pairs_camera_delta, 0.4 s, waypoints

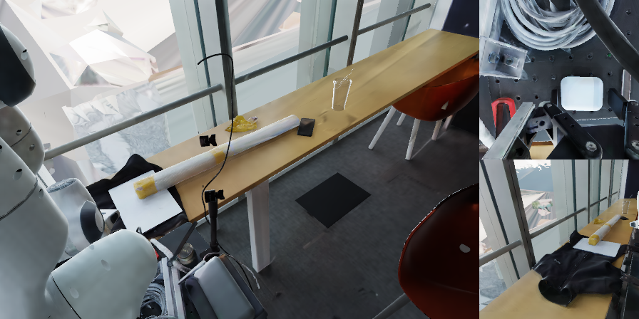R -343 345 829, 19 84 51, -82 42 -40, 66. Camera 863, -7 -75 -66

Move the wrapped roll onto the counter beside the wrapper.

position x=-12 y=-52 z=-19 rotation rx=+1.0 ry=+1.3 rz=+0.6 grip=-1
